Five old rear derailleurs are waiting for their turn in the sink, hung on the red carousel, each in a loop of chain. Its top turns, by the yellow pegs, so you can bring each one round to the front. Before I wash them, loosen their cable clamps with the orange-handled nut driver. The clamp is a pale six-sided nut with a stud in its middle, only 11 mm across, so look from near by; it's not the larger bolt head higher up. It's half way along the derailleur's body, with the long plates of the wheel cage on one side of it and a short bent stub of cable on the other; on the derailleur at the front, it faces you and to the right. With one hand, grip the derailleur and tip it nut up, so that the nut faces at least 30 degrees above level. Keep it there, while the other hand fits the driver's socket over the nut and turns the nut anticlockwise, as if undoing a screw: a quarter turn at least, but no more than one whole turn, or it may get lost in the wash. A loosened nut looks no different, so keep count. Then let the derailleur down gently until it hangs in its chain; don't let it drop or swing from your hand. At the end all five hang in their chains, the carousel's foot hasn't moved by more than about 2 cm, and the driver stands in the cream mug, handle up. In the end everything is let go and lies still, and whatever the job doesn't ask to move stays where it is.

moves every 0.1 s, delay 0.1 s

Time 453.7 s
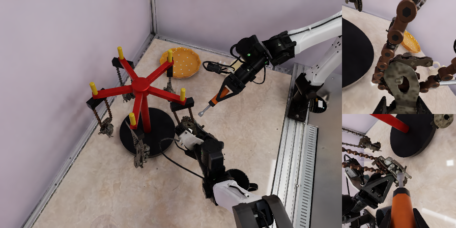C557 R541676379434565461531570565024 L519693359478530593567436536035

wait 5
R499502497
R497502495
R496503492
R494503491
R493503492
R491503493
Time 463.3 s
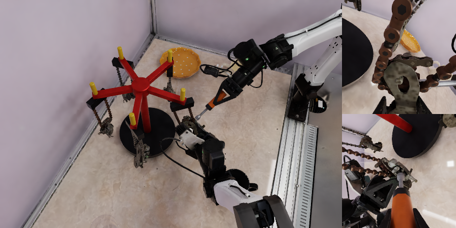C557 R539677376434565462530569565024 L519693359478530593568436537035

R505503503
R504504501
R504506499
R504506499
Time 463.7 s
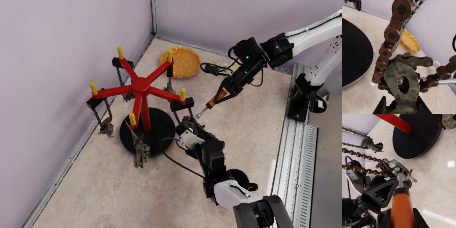C557 R539676377434564461530570565024 L519693359478530593568436537035

R504506500
R503507500
R503507500
R503506500
R503506500
R503506500
R503506500
R503506500
R503505500
R502503500
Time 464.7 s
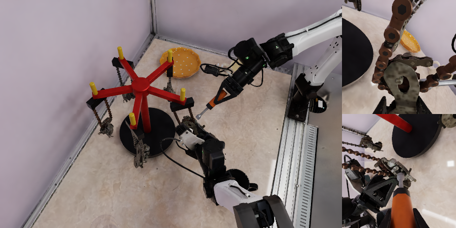C557 R539677377434565461530570565024 L519693359478530593568436537035

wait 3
R499502499499501499490
R497504498498501498490
R496505497493506495490
R495505497488511491490
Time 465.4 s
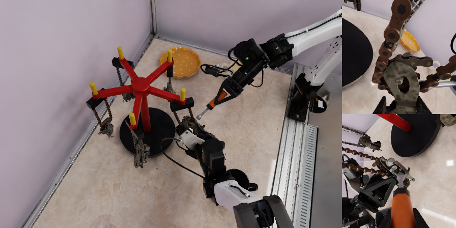C557 R539677377435565461530569566024 L520693359478530593568436536035

R494506497483515489490
R493507496481517487490
R493507496479518486490
R492506496478519486490
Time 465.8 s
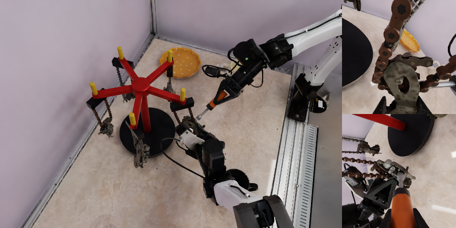C557 R539678377436566461544574552024 L520693359478530593568436536035

R492505495478520486490
R492504495478520486490
R493504495483515490490
R493503495489510494490
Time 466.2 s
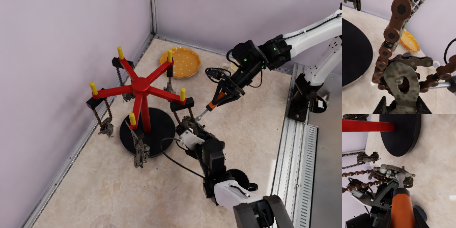C557 R539679377437566459560574529024 L520693359478530593568436536035

R493502495493505497490
R494502495496503498490
R494503496497502499490
R494503496
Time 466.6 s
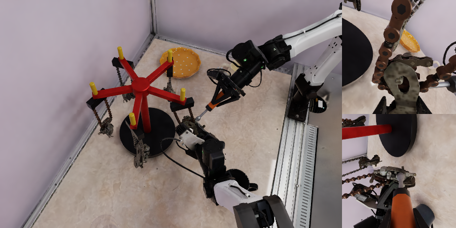C557 R539679377437566459564574521024 L520693359478530593568436536035

R495503496
R497502497
R499501498 L502498501
L503498502
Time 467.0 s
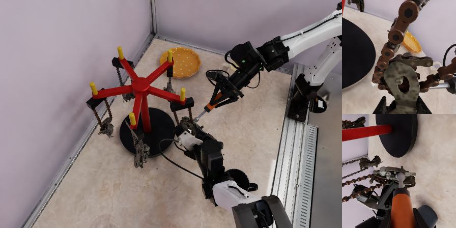C557 R537680376437565458564574519024 L518694358477530593567436537035

L503498502
L503498502
L503498502
R505495501502499501490 L503498502
R510491503503499502490 L503498502
R513490506508495505490 L503498502
R515490509513490508490 L503498502
R514492512518486511490 L502499501
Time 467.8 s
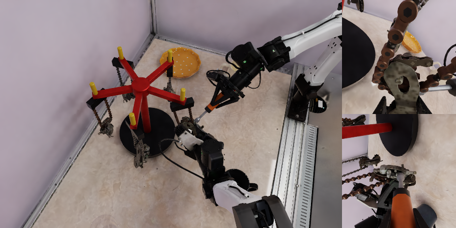C557 R538679375437565458563575522024 L519693358478530593567436537035

R512496513520484512490 L498500500
R509500511522483512490 L496500499
R507501509522482513490 L496500499
R504500507522482513490 L496500499
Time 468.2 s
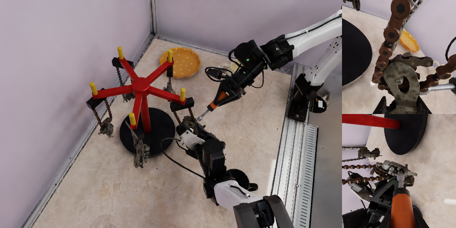C557 R540678376436565459550575542024 L520693359479529593568436536035

R502499505522482513490 L496500499
R501498503516487510490 L496500499
R499498503511492507490 L496500499
R499498503507496504490 L497500500
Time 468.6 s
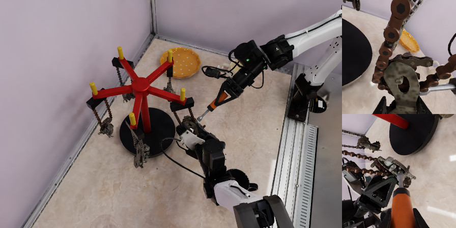C557 R540678376435565460535571561024 L520693359479529593568436536035

R498499503505498503490 L498500500
R498497504504499502490
R498496505503500502490
R498495505503500502490
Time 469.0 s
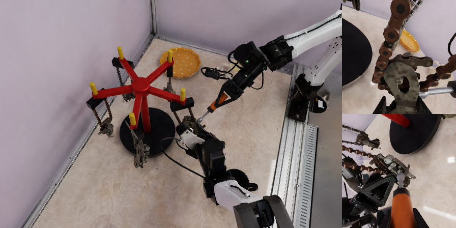C557 R540679375436566460533570564024 L520693359479530593568436536035

R498494505502500502490
R498494505
R498494504
R498494504
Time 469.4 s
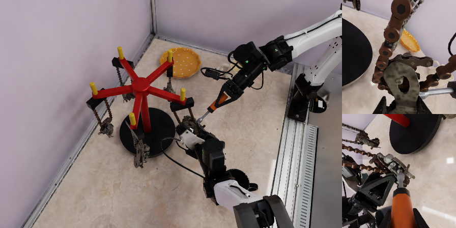C557 R540679375436566460531569565024 L520693359478530593568436536035

R498494503
R499496502
R500497502
R500498501
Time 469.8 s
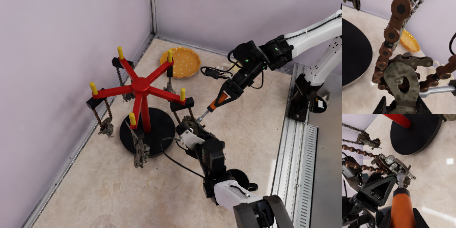C557 R540678375436566461531569565024 L520693359478530593568436536035

R500498501
R500498500
R500498500
R500498500
R500498500
R500498500
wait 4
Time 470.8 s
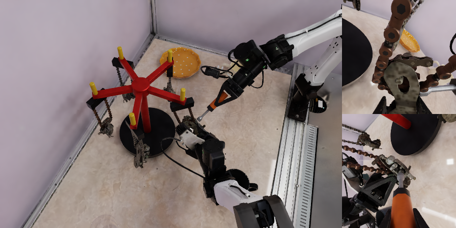C557 R540678376436566461531569565024 L520693359478530593568436536035

hold
R502498502
R503496504
R502497504
R501500504
R500503501
R500504499
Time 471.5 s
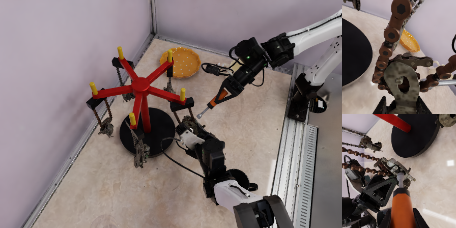C557 R540676377434565462531570565024 L520693359478530593568436536035

R500504498
R500504498
R500504498
R500504498
R500504498
R500504498
R500504499
R500505499
R501505499
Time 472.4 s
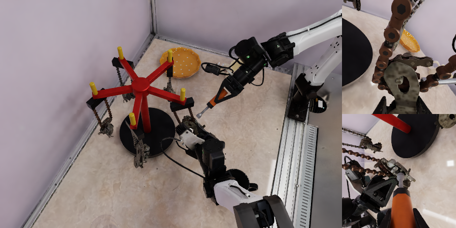C557 R540676377434565462531570565024 L520693359478530593568436536035

R501504498
R501502499
hold
hold
hold
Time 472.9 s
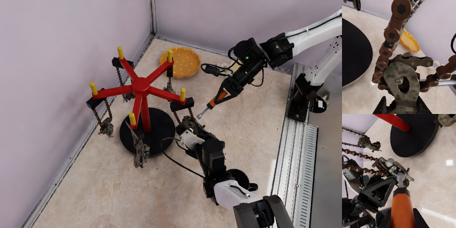C557 R540677377435565462531569565024 L520693359478530593568436536035

hold
R500502499
R499503498
R499502498
R499502499
